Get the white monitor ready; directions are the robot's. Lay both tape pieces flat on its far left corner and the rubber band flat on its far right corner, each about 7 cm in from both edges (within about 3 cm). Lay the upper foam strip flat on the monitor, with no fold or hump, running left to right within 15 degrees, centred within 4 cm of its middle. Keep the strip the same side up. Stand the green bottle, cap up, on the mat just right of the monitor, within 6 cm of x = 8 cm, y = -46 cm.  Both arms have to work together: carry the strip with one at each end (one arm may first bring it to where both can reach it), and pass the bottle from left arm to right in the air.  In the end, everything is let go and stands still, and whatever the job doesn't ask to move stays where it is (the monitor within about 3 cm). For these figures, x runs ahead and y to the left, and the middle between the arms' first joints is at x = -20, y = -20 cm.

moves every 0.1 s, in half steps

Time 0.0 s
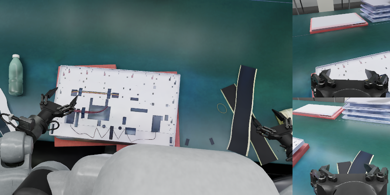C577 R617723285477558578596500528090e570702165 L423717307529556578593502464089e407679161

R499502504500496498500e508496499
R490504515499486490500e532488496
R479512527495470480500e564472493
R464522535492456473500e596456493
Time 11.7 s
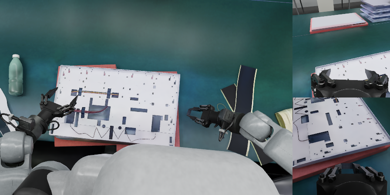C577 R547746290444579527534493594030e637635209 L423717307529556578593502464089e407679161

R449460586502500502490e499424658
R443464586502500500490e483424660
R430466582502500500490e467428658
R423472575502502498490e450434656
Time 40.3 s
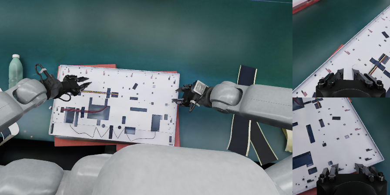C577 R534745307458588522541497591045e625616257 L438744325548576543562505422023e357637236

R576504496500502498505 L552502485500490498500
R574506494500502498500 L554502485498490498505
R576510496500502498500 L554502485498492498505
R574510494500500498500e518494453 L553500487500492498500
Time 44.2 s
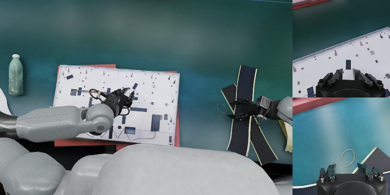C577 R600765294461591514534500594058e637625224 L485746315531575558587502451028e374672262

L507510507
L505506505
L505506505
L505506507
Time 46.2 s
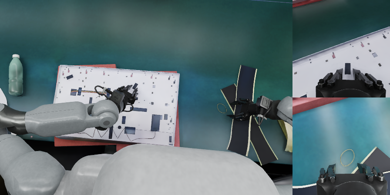C577 R600765294461591514534500594058e637625224 L488752320531575558587502451028e378674266

L500508498
L500510498
L499512496
L500500500
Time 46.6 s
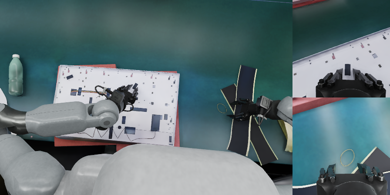C577 R600765294461591514534500594058e637625224 L488752320531575559587502451028e379675266

L500500500500500500500
hold
hold
hold
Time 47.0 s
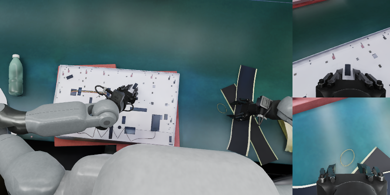C577 R600765294461591514534500594059e637625224 L488751320531575559587502451028e379674266

L500504498
L500504500500500500472
L500504498500500500472
L500502498500500500482
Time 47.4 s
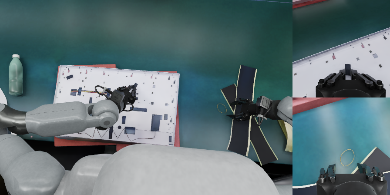C577 R600765294461591514534500594059e637625224 L488752321531574559587502451014e379674266

L502502498500500500486
L500502498500500500486
L500502498500500500486
L500478498
L500456498
L501458508
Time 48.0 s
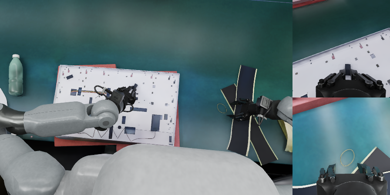C577 R600765294461591514534500594059e637625224 L488749319531575558587502451014e378674266

L501478510
L497494506
L497494506
L497494506
L497494506
L499494504
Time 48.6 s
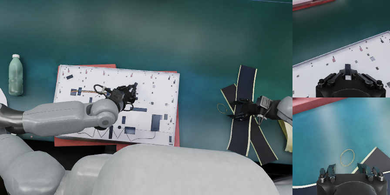C577 R600765294461591514534500594059e637625224 L488747320531575559587502451014e378673266

L499496504
hold
hold
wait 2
R498504502
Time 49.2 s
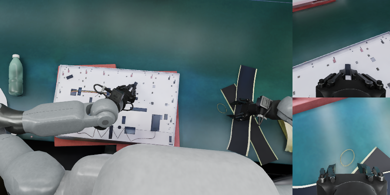C577 R600765294461591514534500594059e637625224 L488746320531574559587502451014e378673266

R494506503
R492508501
R494506501
R492506501
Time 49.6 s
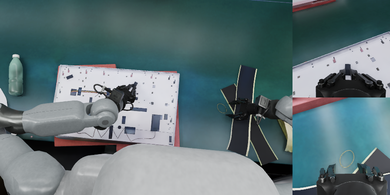C577 R599766294461591514534500594059e636625226 L488746320531574559587502451014e378673266

R492506503
R492508501
R494506501
R494506501498498502500
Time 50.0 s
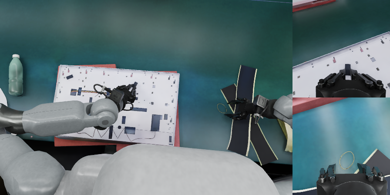C577 R598767295461591514534500594059e636624229 L488746320531574559587502451014e378673266

R492508503
R494510501
R494508499
R494506501
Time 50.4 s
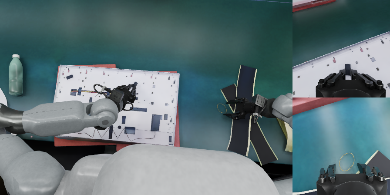C577 R597768295460591513533501594059e636624232 L488746320531574559587502451014e378673266

R492506503
R492508503
R494506501
R494506501
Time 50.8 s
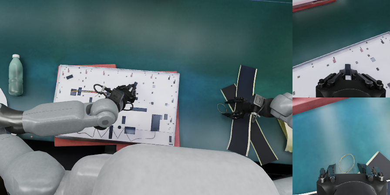C577 R596769296460591513533501594059e635624234 L488746320531574559587502451014e378673266

R492506503
R490508503
R492506501
R496506501
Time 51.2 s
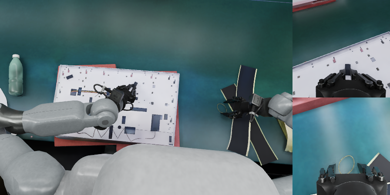C577 R595770297460591513533501594059e635624236 L488746320531574559587502451014e378673266

R498506500
R498506500
R498506500
R498506500
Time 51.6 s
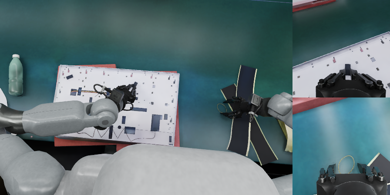C577 R595771297460591513533501594059e634625237 L488746320531574559587502451014e378673266

R498506500
R498508498
R500500500
R500500500
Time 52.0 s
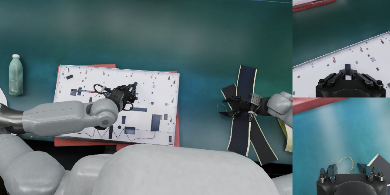C577 R594771298460591514533500594059e634625238 L488746320531574559587502451014e378673266

hold
hold
R500502498502500500460
R500502498502500500460
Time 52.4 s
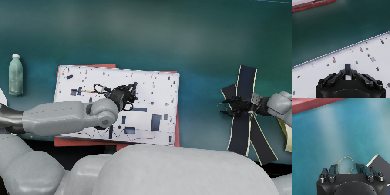C577 R594771298460591514533500594044e634625238 L488746320531574559587502451014e378673266

R497502496500500500460
R500498498500500502462
R500498498500500500462
R502500500500500500462
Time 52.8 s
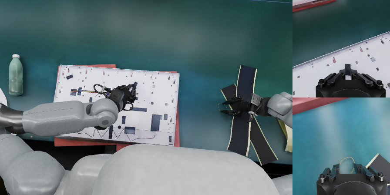C577 R594771298460591514533500594039e634624237 L488746320531574559587502451014e378673266

R498476500
R498456500
R497464506
R497484508
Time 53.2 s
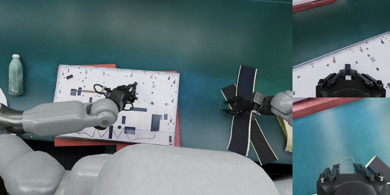C577 R594766298460591514533500594039e635623232 L488746320531574559587502451014e378673266

hold
hold
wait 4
R484492504 L486496500500504500490
R469486508 L470490502500508500490
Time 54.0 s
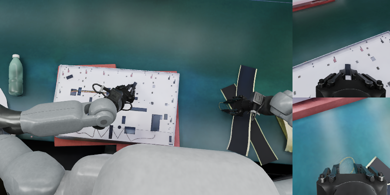C577 R593765298460591514533500594039e635623232 L486746320533575558586502449014e375670264

R450476517 L448486505500512502490
R440470522502500498490 L440484504500516502490
R433466525 L432488505500516502490
R430466523 L432490505500516502490
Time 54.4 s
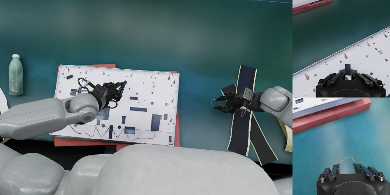C577 R582760301461591514534500594039e635621234 L475743321539575554580502439014e366658256

R432468523504498499490 L430494505500516502490
R434470523 L428496508501516504490
R432468519 L428500508501514504490
R434470519502498498490 L430500507500514502490
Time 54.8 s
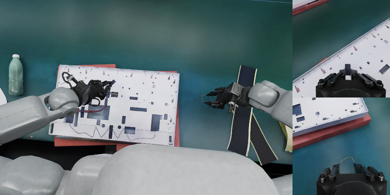C577 R569754305462591516534498594039e633618239 L461742322544575549571503430014e360646246

R432472517 L430502507500514502490
R432472517 L429500510500514502490
R432474517502498498490 L428500508500514502490
R432476517 L427500510502514502490
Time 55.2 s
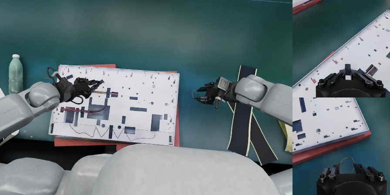C577 R557749309463591517534497594039e630615247 L448742322549576543563504422014e358639238

R429478516 L429500510502516502490
R432480517e467480557 L427500512500516502490
R430482517502498498490e464478561 L427498512500514502490
R429484516 L425498512503514504490
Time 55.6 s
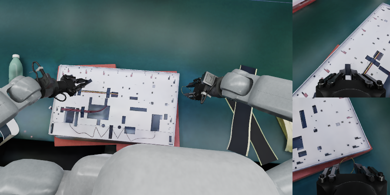C577 R544744313464592517535496594039e624612257 L434742323553576537553504415014e357635234

R427486514 L427500510503514504490
R427490516502496498490 L429500512500514502490
R427494516e447484568 L429502512500514502490
R429496514e442482566 L429504514502514502490
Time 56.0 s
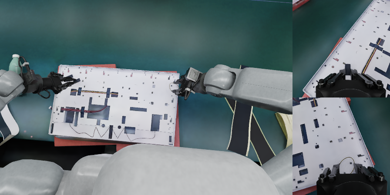C577 R530742316464592518534495594039e616611268 L421742324556577531543505410014e357634233

R455498510 L453504508500508502490
R467510510 L465514507
R469520508 L476520503500504500490
R469522506e461502540 L474524499
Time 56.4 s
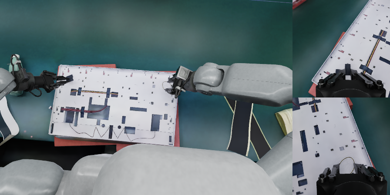C577 R523744318464592518533495594039e610610275 L413744326557577529540505408014e357635234

R474518505e462498535 L480522499500504500490
R488520504 L490522499
R492520503 L496520499
R496518501 L499518496
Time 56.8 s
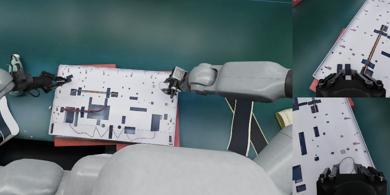C577 R520747318464592517533495594039e606611279 L411747326557577529539506408014e357636235

R496514503 L500516498
R496512503 L500514498
R494512503e484502514 L500512498
R494512503e484500514 L500514498
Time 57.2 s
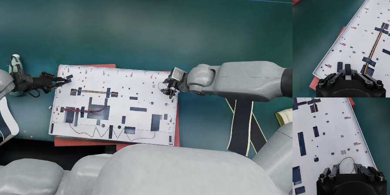C577 R519749319464592517533495594039e604612281 L410749326557577529539506408014e357637236

R498512502 L502514498
R500506502500500498514 L504510497500500500514
R500504500500500498511 L504506497500500500510
R500502502500502498510 L506504497500502500508
